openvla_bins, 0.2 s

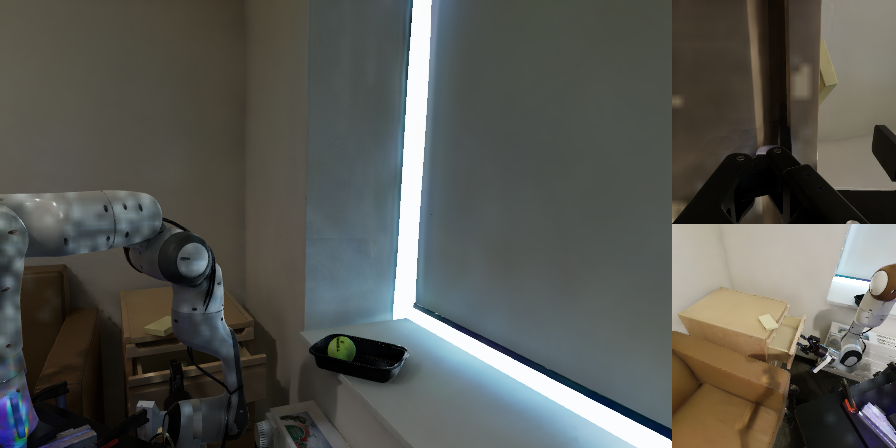R -454 410 1294, -41 -42 81, 17 -91 -38, 62. Camera 530, 2 -99 -13

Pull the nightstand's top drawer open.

134 131 116 127 128 128 177
